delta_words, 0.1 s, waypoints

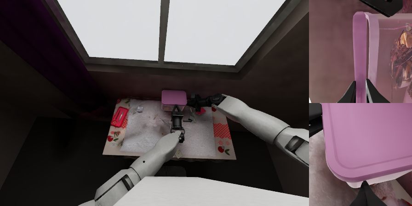R 238 793 407, -73 64 21, 27 -1 96, 0. L 153 760 374, 5 3 100, -1 100 -3, 12. Base. Head 0 62. Camera 878, 1 88 47, 100 -1 0

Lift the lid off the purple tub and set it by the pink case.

R right 2 down 4 tipaway 0 L right 6 up 12 near 4 cw 1 tipright 1 close 12 B500500500 E500498
